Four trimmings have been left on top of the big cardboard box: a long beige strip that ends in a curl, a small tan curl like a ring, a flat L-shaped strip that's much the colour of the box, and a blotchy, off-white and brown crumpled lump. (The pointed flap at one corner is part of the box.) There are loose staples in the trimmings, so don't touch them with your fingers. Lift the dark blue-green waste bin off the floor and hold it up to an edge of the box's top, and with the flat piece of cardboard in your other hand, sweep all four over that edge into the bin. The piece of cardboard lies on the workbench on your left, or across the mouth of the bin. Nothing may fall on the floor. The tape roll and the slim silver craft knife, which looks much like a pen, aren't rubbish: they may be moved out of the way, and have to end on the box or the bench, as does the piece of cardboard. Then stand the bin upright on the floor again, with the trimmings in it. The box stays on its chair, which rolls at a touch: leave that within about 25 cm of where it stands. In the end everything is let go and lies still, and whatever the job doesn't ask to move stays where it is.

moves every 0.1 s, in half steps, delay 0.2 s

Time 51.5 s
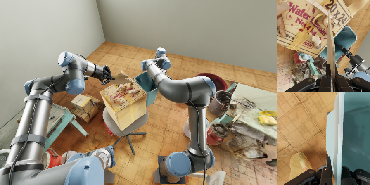C550 R533710457489599491421486441007 L455640394551576540504452587004

R495498497502498500493
R495496497
R494496499
R496496499
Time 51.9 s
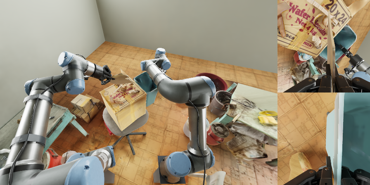C550 R532710457489599491421486441007 L455640394551576540504452587004

R496498499
R494498499
R495498497
R495498497
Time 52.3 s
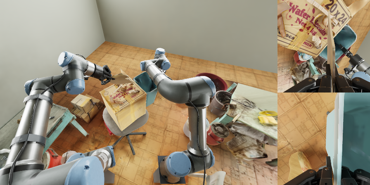C550 R531710457489599492421486440007 L455640394551576540504452587004

R497498497
R496498499
R496498499500498500493
R494498499
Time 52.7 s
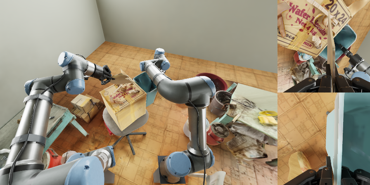C550 R530710456489599492421486440007 L455640394551576540504452587004

R495498497
R500500500
R500500500
hold
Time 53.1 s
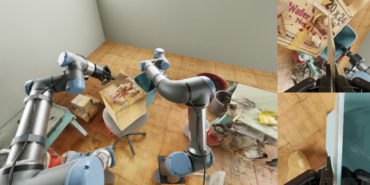C550 R529710456489599492421486440007 L455640394551576540504452587004

hold
L497506497499502506497
L488522491496512518497
L476542482491524537497
L461556472488540551497
L450558461483552562497
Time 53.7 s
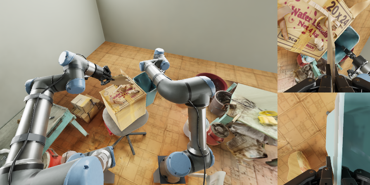C550 R529710456489599492422486439007 L454642393548580536511454588004

L439552455479560563497
L435538454477564562497
L438524459477562554497
L448510467480552542497
